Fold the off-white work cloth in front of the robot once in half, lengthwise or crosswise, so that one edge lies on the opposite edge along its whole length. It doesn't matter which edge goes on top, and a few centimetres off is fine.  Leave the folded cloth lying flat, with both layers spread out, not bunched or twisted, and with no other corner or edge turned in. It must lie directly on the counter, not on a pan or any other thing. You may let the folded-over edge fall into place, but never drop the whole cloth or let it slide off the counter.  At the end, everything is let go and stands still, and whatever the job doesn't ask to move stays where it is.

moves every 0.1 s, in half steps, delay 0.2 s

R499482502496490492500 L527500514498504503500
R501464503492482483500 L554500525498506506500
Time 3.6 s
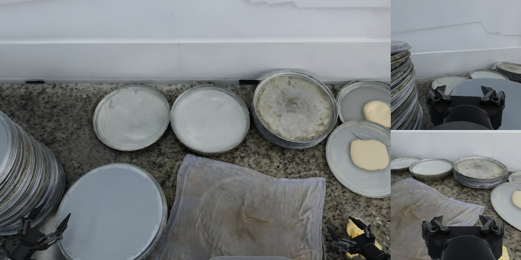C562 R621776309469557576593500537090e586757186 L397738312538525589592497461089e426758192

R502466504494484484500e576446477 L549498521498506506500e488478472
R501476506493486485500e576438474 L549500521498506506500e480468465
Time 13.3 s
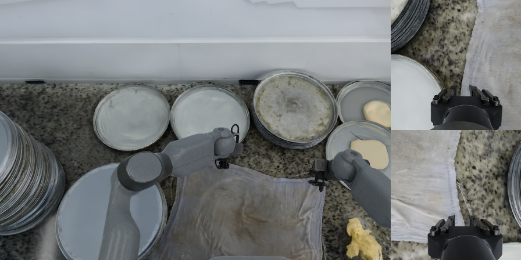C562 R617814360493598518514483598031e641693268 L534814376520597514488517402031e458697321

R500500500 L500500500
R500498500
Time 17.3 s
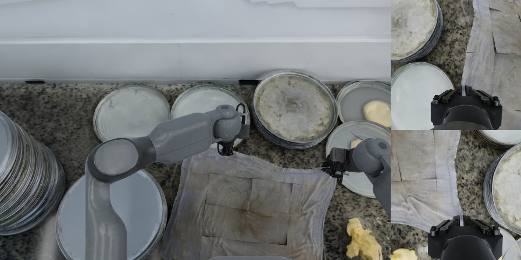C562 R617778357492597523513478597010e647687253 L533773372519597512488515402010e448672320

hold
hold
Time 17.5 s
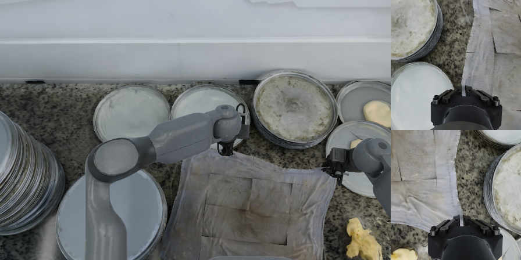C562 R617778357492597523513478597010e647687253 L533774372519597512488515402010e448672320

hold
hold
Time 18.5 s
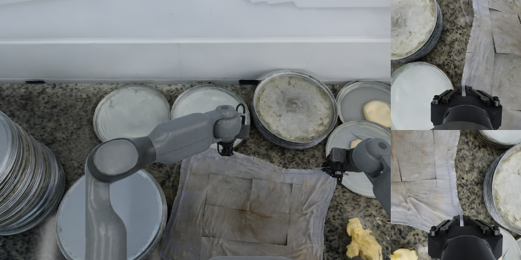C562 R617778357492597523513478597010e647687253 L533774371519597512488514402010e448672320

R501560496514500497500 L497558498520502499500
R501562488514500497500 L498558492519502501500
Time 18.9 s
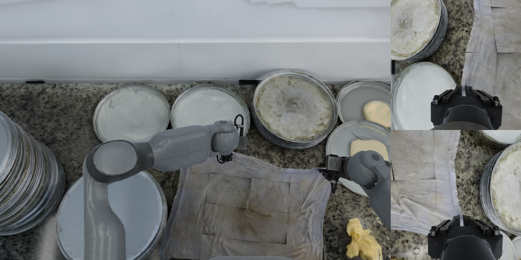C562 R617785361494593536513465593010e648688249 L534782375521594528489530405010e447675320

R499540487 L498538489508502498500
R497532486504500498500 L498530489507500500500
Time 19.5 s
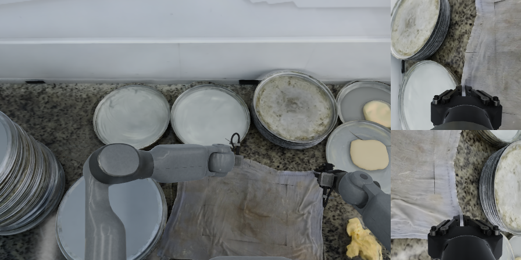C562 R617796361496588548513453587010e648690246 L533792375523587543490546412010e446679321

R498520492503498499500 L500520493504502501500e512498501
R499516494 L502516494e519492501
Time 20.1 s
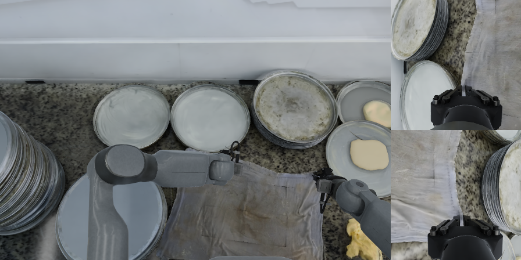C562 R617800360497585552513448585010e648690245 L533796375523585548490551415010e449680321

R496510495 L501510496e516488501
R498506496 L502502497
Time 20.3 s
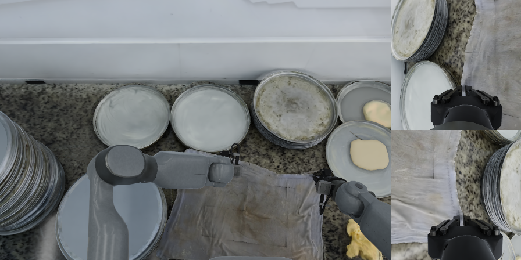C562 R618801360498585553512447584010e648690245 L533798374524584549490552415010e449681321

R498504496
R497504498
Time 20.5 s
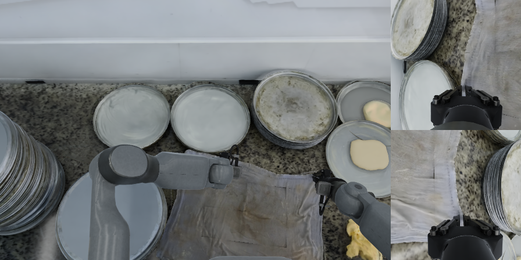C562 R617802360497585553512447584010e648690245 L533799374524584549490553416010e450680321

R497504498
hold
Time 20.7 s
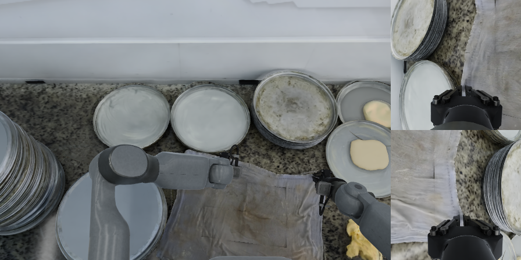C562 R617802360497585553512447584010e648690245 L533799374524584549490553416010e450680321

hold
hold
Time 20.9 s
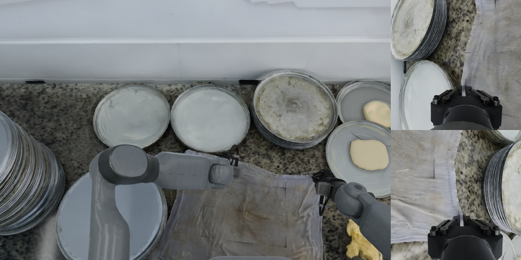C562 R617802359497585553512447584010e648690245 L533799374524584549490553416010e450680321

hold
hold
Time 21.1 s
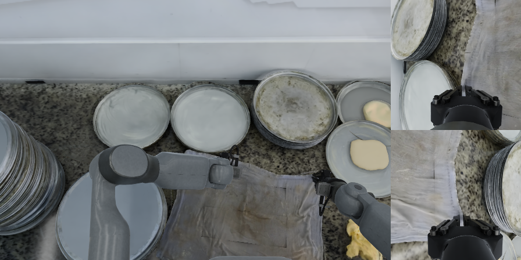C562 R617802359497585553512447584010e648690245 L533799374524584549490553416010e450680321

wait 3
R502504501506500499500 L503520507506502499500
R503506499508500498500 L504540515512502501500
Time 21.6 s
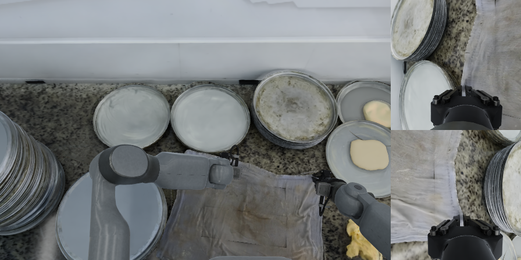C562 R617802359497585553512447584010e648690245 L533799374524584549490553416010e450680321

R500504490511500498500 L500526500520500499500
R500496490517500497500 L497494491528498498500
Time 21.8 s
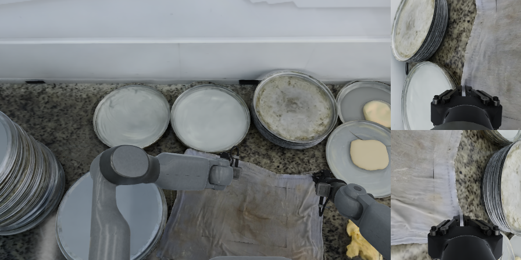C562 R618802360498583556511445583010e648691245 L534800375525582552489556418010e451682321

R499496484518502498500 L496484478529500496500
R500496483516502499500 L497486476528500495500
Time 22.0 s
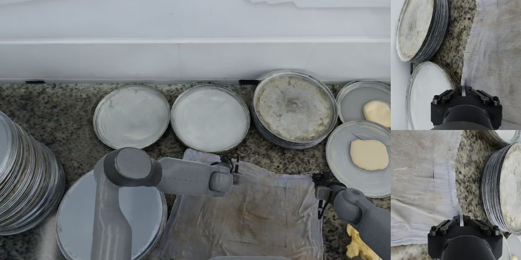C562 R617802360498580560510440579010e648691243 L534802376525576560489564424010e451686322

R500500486508500498500 L498494482516500499500e512500501
R500500490508500498500 L499496484513502499500
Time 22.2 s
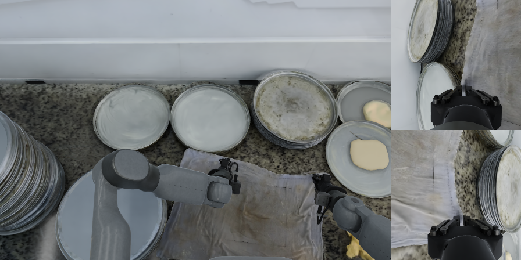C562 R617801359499575566510435575010e649690241 L534799374526568569491572432010e450689322

R500498493510500500500 L500488490517502497500
R498500489508500498500 L495498482513500499500
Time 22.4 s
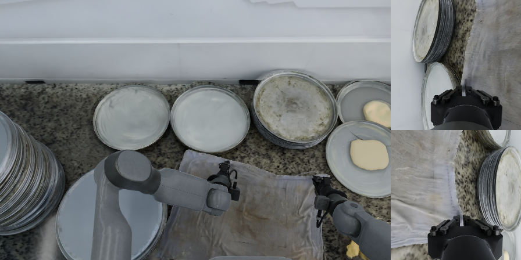C562 R617801358499573568510432573010e649690239 L534798372527564572491576436010e451689322

R497500491 L495502487507498500500e516500501
R498500492506500499500 L497500491507500500500
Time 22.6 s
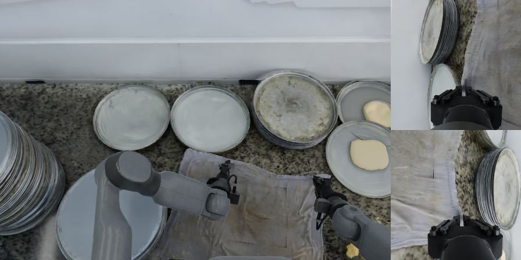C562 R618800358500570571510429570010e649690238 L534797372528559576492580441010e451690322

R501498496508502498500 L498494492510502500500
R500502490506502499500 L498498489510500500500
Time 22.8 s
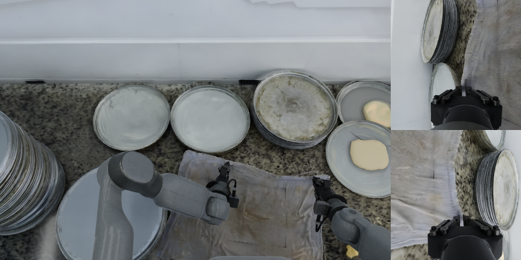C562 R617800357500569573509428568010e649690238 L533797370527557578493582443010e452691322

R497500491506500499500 L496500488508500498500e517504500
R500498493506500499500 L498500489507500500500e519498501
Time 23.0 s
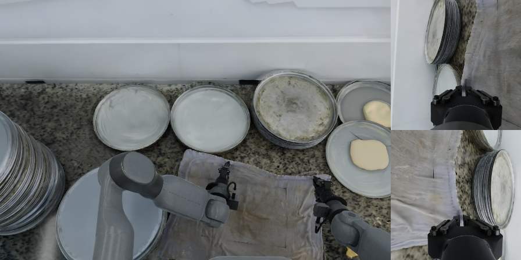C562 R617800357500566575509425566010e649690238 L533796370528553580493584447010e453692322

R499502494 L501498496
R499502497
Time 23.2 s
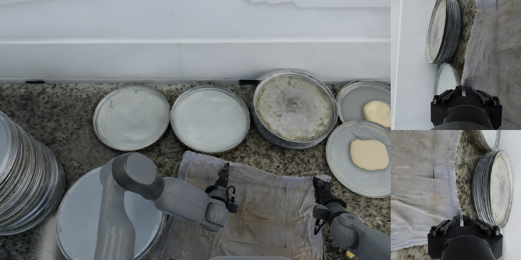C562 R617800356501564576509424564010e649690237 L533796369528550582494586449010e454692322

hold
hold
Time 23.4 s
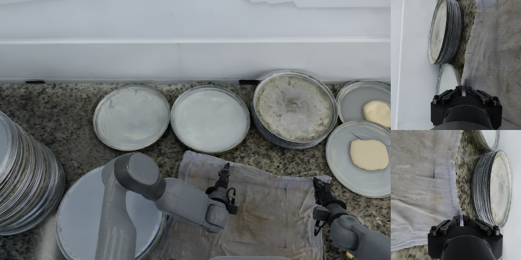C562 R617800356501564577509423564010e649690237 L533795369528549582493587450010e455692322

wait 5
R500476500 L499476502498500499500
R500452500 L499454502497500501500
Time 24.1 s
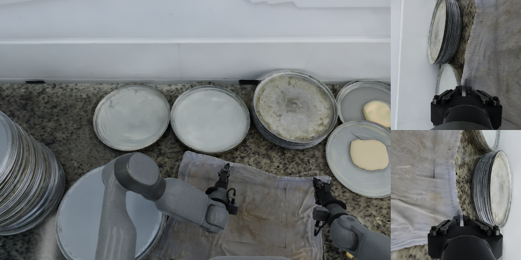C562 R617800356501564577509423564010e649690237 L533796368528550582493586450010e455692322

R501418506503500502500 L501420506496498499500
R504402505 L502406504493500500500
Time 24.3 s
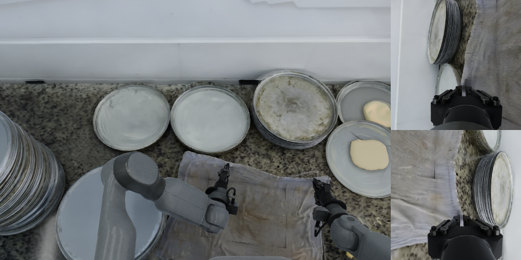C562 R617798355500565576509424565010e649690235 L533794368528551582493586449010e454690322

R503394495504500501500 L500396493494500498500e497384486
R500396483 L497398479496500499500e500384478
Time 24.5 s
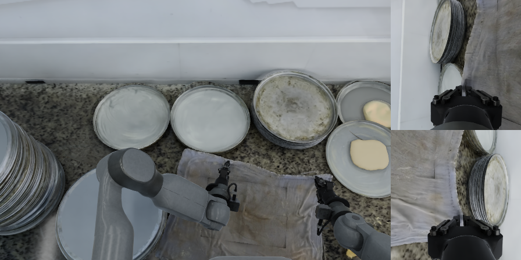C562 R616791355500565576509425565010e649689229 L533786368527553580492584447010e453682321

R505436486 L503438485
R508474498 L506474499
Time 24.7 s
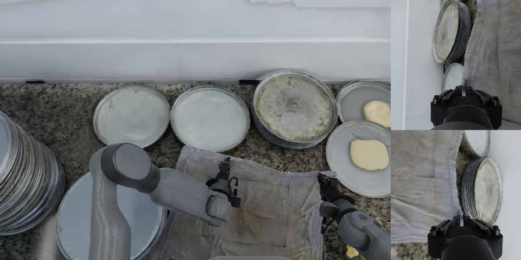C562 R616781354499565576508424565010e648688222 L532776367526555579493583444010e453671320

R504494501 L502496501
R503496499 L501496503
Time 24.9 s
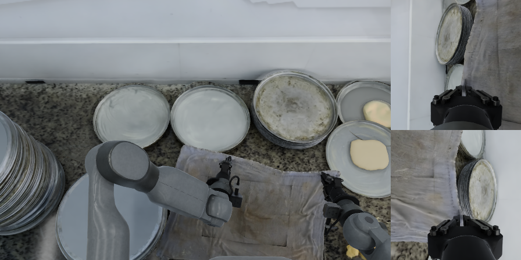C562 R616776352500564577509424564010e647688217 L532772365527556579492583444010e453665319

R502496501 L501496503
R503498502 L501496503
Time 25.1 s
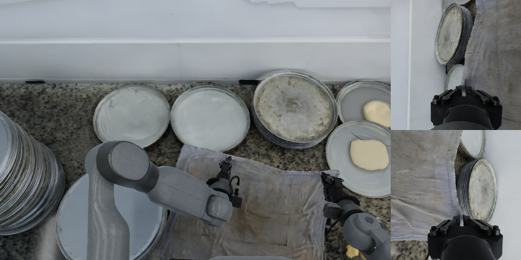C562 R616776352500564577509424564010e647688217 L532772365527556579492583444010e453665319

hold
hold
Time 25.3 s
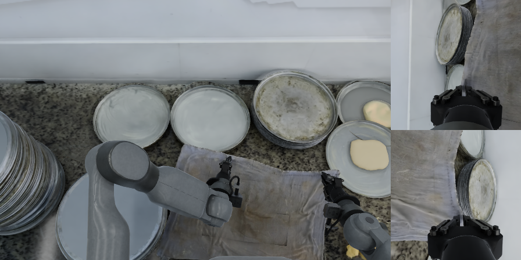C562 R616775352500564577509424564010e647688216 L532771365527556579492583444010e453665319

hold
hold
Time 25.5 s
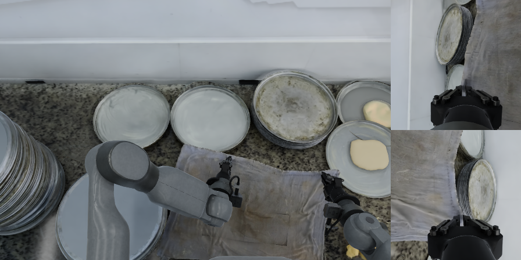C562 R616775352500564577509423564010e647688216 L532771366527555579492583444010e453665319

hold
hold
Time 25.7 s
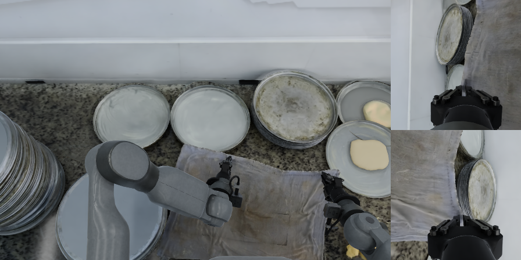C562 R616775352500564577509423564010e647688216 L532771366527555579492583444010e453665319

hold
hold
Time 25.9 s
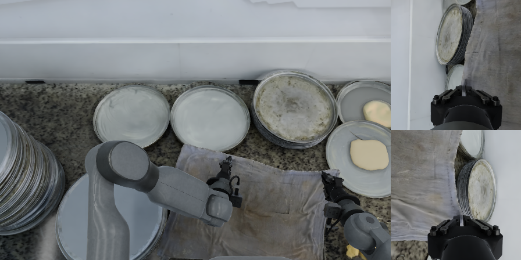C562 R616775353500564577509423564010e647688216 L532771366527555579492583444010e453665319

hold
hold
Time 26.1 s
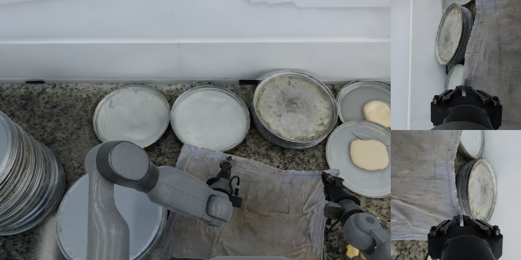C562 R616775353500564577509423564010e647688216 L532771366527555579492583444010e453665319

hold
hold
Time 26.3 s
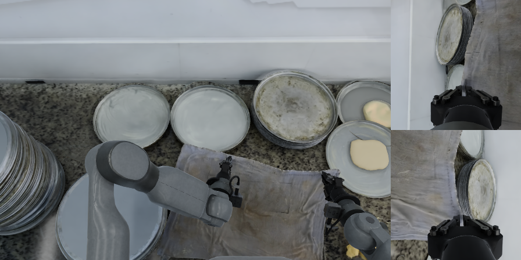C562 R616775353500564577509423564010e647688216 L532771366527555579492583444010e453665319

hold
hold
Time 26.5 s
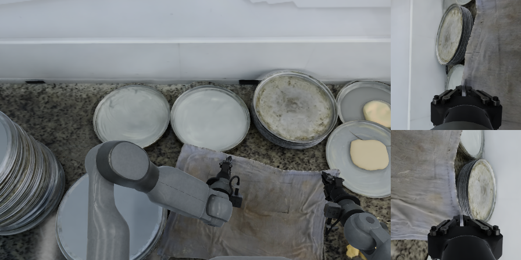C562 R616775353500564577509423564010e647688216 L532771366527555579492583444010e453665319

hold
hold
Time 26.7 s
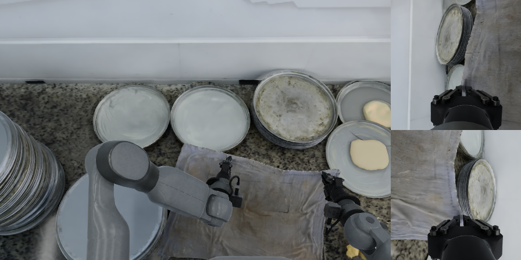C562 R616775353500564577509423564010e647688216 L532771366527555579492583444010e453665319

hold
hold
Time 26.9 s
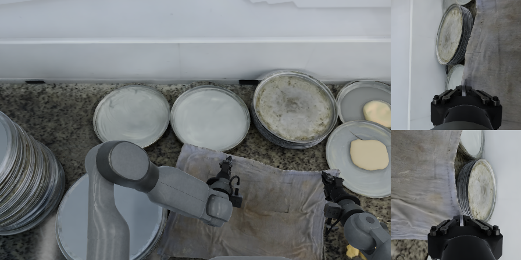C562 R616775353500564577509423564010e647688216 L532771366527555579492583444010e453665319

hold
hold
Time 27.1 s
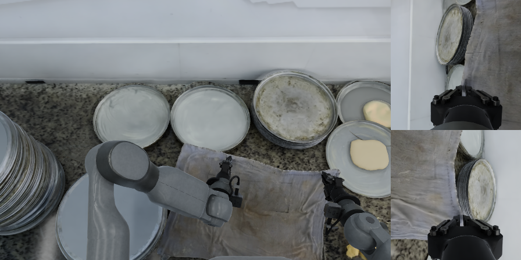C562 R616775353500564577509423564010e647688216 L532771366527555579492583444010e453665319

hold
hold
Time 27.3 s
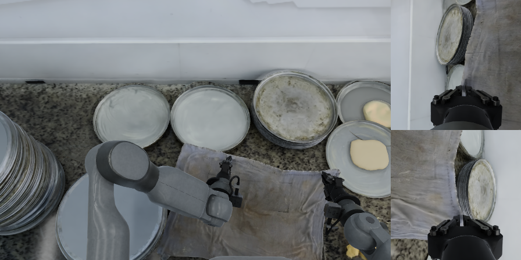C562 R616775353500564577509423564010e647688216 L532771366527555579492583444010e453665319

hold
hold
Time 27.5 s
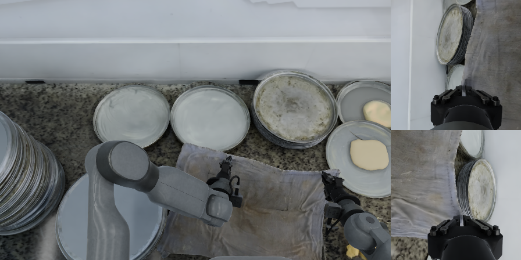C562 R617775353500564577509423564010e647688216 L532771366527555579492583444010e453665319

R496486481499498502500 L497484479493500500500
R494470459499496504500 L494470459487500501500
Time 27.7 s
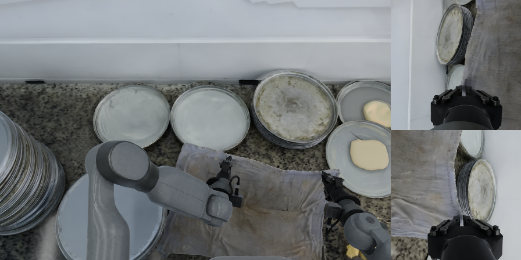C562 R617775353500564577509423564010e647688216 L532771366527555579493583444010e453664319

R496464446 L495462443484500501500e500430476
R497466440499500502500 L495466433484502501500e508426471
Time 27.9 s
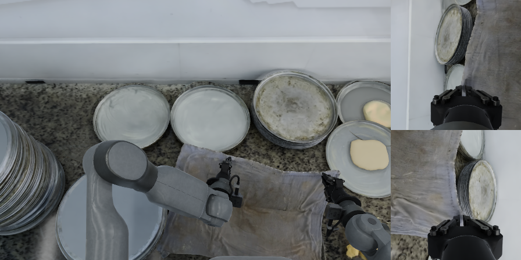C562 R616774350498564577509424564010e646687213 L532769363527558577493581442010e452662318

R497470440 L496468434486504503500
R499474438499500502500 L494476431486502503500
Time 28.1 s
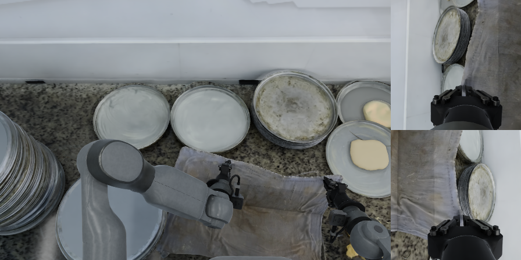C562 R615771346497564577509424564010e645687207 L531766360526561575493578438010e451657316

R495480436498498503500 L493480429484500501500e505446472
R499484441 L496486432484502501500e514442469
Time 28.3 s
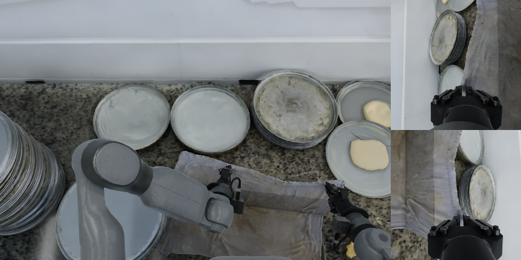C562 R614767339496565576509425565010e641685198 L530762352526566571492574434010e451649313

R502490462 L498490457493504503500
R501496467 L496500463492502502500
